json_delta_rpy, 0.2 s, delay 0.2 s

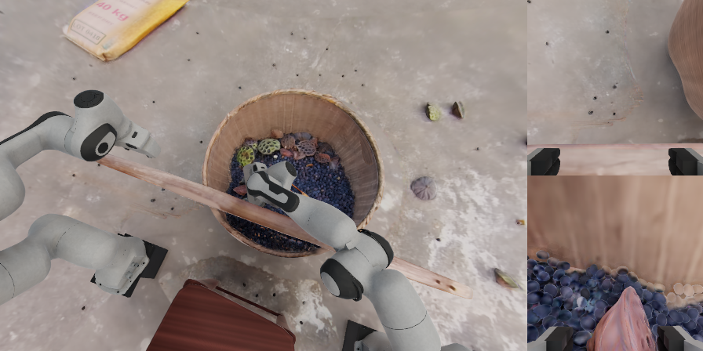R 418 173 212, -29 64 -71, 86 50 10, 59. L 337 517 513, 2 1 -100, -1 -100 -1, 78. Camera 67 -46 1310, 38 13 -92, 33 -94 0

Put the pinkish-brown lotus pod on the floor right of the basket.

{"right": {"rotation": {"roll": 0.1, "pitch": 0.0, "yaw": 0.0}, "grip": 0.70}}
